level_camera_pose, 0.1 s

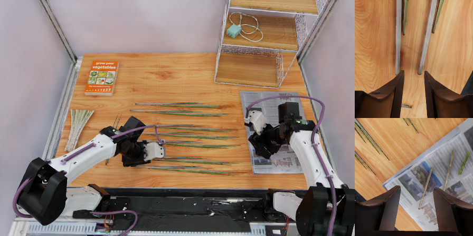R 300 871 377, -35 89 28, 62 0 78, 46. L -181 923 345, 25 97 7, 8 5 -100, 23. Camera 960, -2 86 50, 100 2 0
R575718344465589528562500578046 L455731336525597507508505400023

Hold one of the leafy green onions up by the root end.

R565718339451584524551506586046 L458731337529595507498508400024
